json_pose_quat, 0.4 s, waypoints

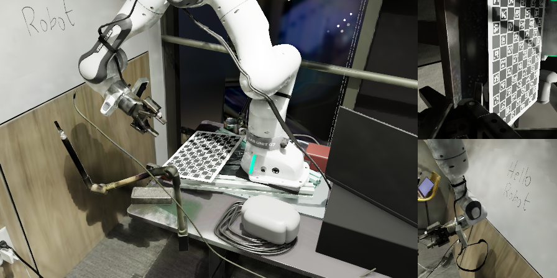R 371 33 118, -85 0 -52, -52 -1 85, 69. Camera -249 947 790, 36 -76 -55, -90 -43 0
{"arm": {"position": [0.371, 0.033, 0.118], "rotation": [0.345, 0.619, -0.614, -0.347], "gripper": 0.069}}

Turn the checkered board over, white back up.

{"arm": {"position": [0.365, 0.034, 0.097], "rotation": [0.381, 0.601, -0.592, -0.379], "gripper": 0.025}}
